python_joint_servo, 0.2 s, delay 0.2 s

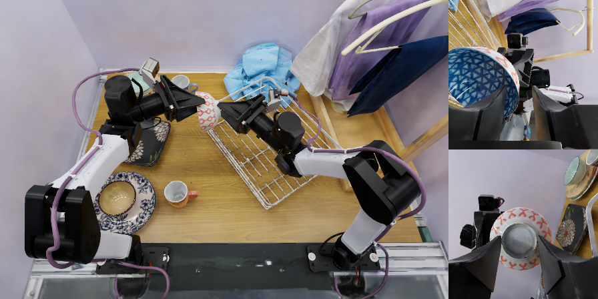R joints 36 101 47 62 -10 78, 369 36 244, 70 70 14, 25 -6 -97, 50. L joints -7 82 54 24 54 -70, 350 105 295, 47 -88 -6, -22 -18 96, 36. Camera -111 42 853, 49 -1 -87, -1 -100 0
right.servo_j([0.625, 1.756, 0.820, 1.080, -0.167, 1.362])
right.gripper.move(0.050)
left.servo_j([-0.125, 1.428, 0.936, 0.421, 0.950, -1.225])
left.gripper.move(0.036)

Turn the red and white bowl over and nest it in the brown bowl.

right.servo_j([0.625, 1.755, 0.820, 1.082, -0.165, 1.368])
right.gripper.move(0.008)
left.servo_j([-0.125, 1.430, 0.938, 0.412, 0.948, -1.219])
left.gripper.move(0.000)
